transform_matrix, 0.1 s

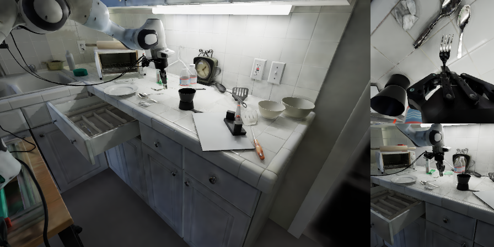R 785 27 66, 11 -7 -99, 57 82 0, 6. Camera 133 -776 419, 62 60 -51, 70 -71 1
matrix: -0.813 0.572 0.110 0.785 0.568 0.820 -0.071 0.027 -0.131 0.005 -0.991 0.066; gripper: 0.006

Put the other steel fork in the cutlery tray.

matrix: -0.815 0.569 0.111 0.784 0.564 0.822 -0.078 0.027 -0.136 -0.001 -0.991 0.064; gripper: 0.000
